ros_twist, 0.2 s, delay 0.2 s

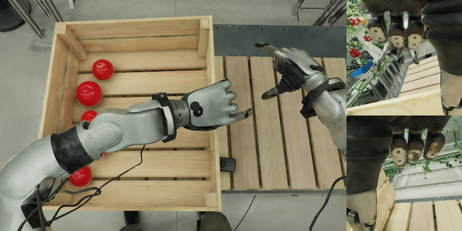R 358 -273 469, 15 37 -92, -98 -3 -17, 93, tips -19 -53 135, -20 -170 125, 3 -89 86, 15 -88 85, 32 -94 83. L 280 -142 507, 26 -26 -93, -2 -96 27, 93, tips -9 50 135, -13 165 126, 9 87 86, 22 90 85, 38 96 78. Camera 138 -24 986, 29 -7 -95, -15 -99 3

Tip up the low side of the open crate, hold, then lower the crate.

right_twist: {linear: {x: 0.000, y: 0.000, z: 0.000}, angular: {x: 0.00, y: 0.00, z: 0.00}}
right_gripper: {position: 0.093}
right_thumb: {thumb_x: 0.000, thumb_y: 0.000, thumb_z: 0.000}
right_index: {index_x: 0.000, index_y: 0.000, index_z: 0.000}
right_middle: {middle_x: 0.000, middle_y: 0.000, middle_z: 0.000}
right_ring: {ring_x: 0.000, ring_y: 0.000, ring_z: 0.000}
right_little: {little_x: 0.000, little_y: 0.000, little_z: 0.000}
left_twist: {linear: {x: -0.001, y: 0.000, z: -0.004}, angular: {x: 0.07, y: -0.08, z: -0.04}}
left_gripper: {position: 0.093}
left_thumb: {thumb_x: 0.000, thumb_y: 0.000, thumb_z: 0.000}
left_index: {index_x: 0.000, index_y: 0.000, index_z: 0.000}
left_middle: {middle_x: 0.000, middle_y: 0.000, middle_z: 0.000}
left_ring: {ring_x: 0.000, ring_y: 0.000, ring_z: 0.000}
left_little: {little_x: 0.000, little_y: 0.000, little_z: 0.000}
